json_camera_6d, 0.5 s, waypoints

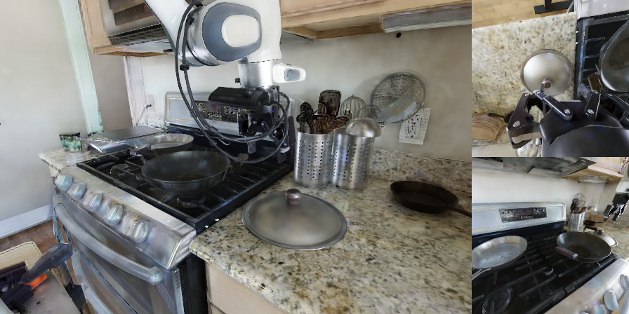R 72 0 576, 11 90 42, -68 -24 70, 88. Camera 359, -2 -95 -32
{"arm": {"position": [0.072, 0.000, 0.576], "rotation": [-0.728, 0.360, -0.584, -0.677, -0.241, 0.695], "gripper": 0.088}}

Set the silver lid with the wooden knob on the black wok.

{"arm": {"position": [0.151, 0.054, 0.602], "rotation": [-0.709, 0.388, -0.589, -0.692, -0.218, 0.688], "gripper": 0.088}}
